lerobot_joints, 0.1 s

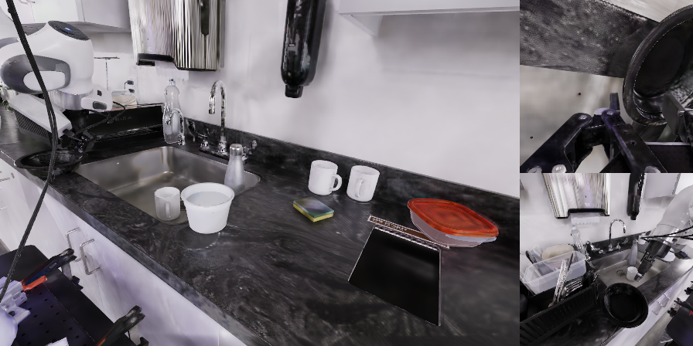R joints 93 -12 -48 -154 42 166 -14, 334 354 234, 7 47 -88, -30 85 43, 46. Camera 31 -470 490, 79 48 -38, 55 -83 8
{"j1.pos": 93.0, "j2.pos": -11.6, "j3.pos": -48.5, "j4.pos": -154.4, "j5.pos": 41.9, "j6.pos": 166.2, "j7.pos": -13.6, "grip.pos": 52}

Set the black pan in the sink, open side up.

{"j1.pos": 94.0, "j2.pos": -10.7, "j3.pos": -49.3, "j4.pos": -154.1, "j5.pos": 43.2, "j6.pos": 166.3, "j7.pos": -14.6, "grip.pos": 52}
